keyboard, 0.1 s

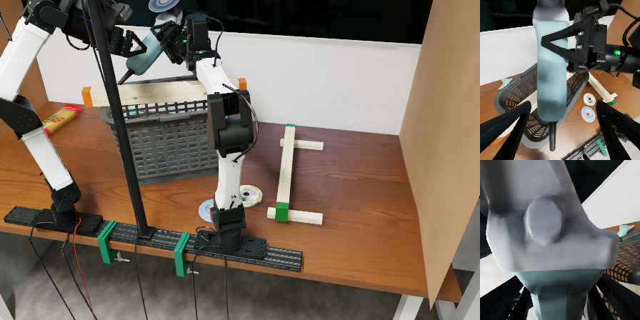R -239 365 1186, -76 -3 65, 29 88 39, 62. L -294 359 1075, 55 53 64, 78 -6 -62, 86. Camera 853, 0 56 83, 100 -1 0

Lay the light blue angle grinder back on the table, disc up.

R> x40
